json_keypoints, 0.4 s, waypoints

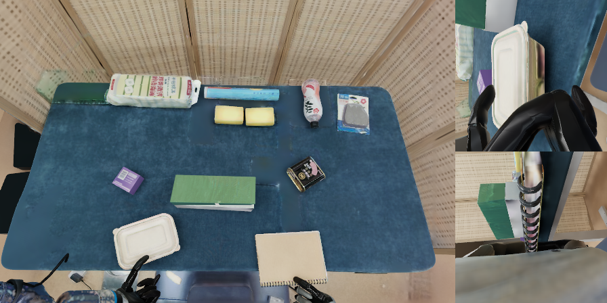R 147 -230 10, 79 60 -8, -9 -1 -100, 8, tips -6 101 107, -21 114 139, -26 78 90, -36 77 70, -51 84 61. L 168 197 62, 83 -6 -56, -56 -20 -81, 90, tips 27 71 133, 40 149 140, 37 73 85, 46 78 65, 62 74 56. Camera 230 -13 859, 36 0 -93, 3 -100 1
{"right": {"points": [51.8, -302.7, 19.2, 148.2, -230.0, 23.5, 145.6, -230.2, -4.4], "thumb": [-6.2, 101.2, 107.1], "index": [-20.9, 113.8, 138.5], "middle": [-25.7, 78.0, 89.6], "ring": [-36.0, 77.0, 69.8], "little": [-51.3, 83.5, 60.5]}, "left": {"points": [68.9, 203.8, 128.9, 137.1, 186.3, 17.1, 198.9, 207.9, 106.1], "thumb": [26.9, 71.4, 133.4], "index": [39.6, 149.3, 139.7], "middle": [36.6, 73.3, 85.2], "ring": [45.9, 77.8, 64.6], "little": [62.1, 74.4, 55.7]}}

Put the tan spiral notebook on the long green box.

{"right": {"points": [100.7, -307.8, 113.4, 198.2, -237.3, 114.5, 196.5, -237.3, 94.5], "thumb": [-6.3, 101.1, 107.5], "index": [-20.9, 114.0, 138.6]}, "left": {"points": [68.7, 203.5, 128.9, 135.4, 185.5, 14.9, 200.3, 208.2, 108.4], "thumb": [26.8, 71.7, 133.2], "index": [39.6, 149.0, 139.7]}}
